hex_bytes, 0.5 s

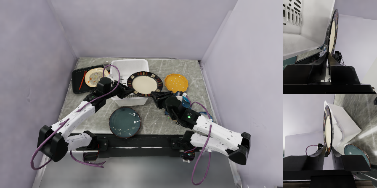R 95 698 407, -33 33 88, 17 94 -29, 25. L -39 710 447, 70 40 59, 28 -92 29, 6. Camera 959, 2 86 51, 100 -3 0

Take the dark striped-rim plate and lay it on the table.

8367DB68F8007ED7B6B138AB8487098158BF7BBFFB
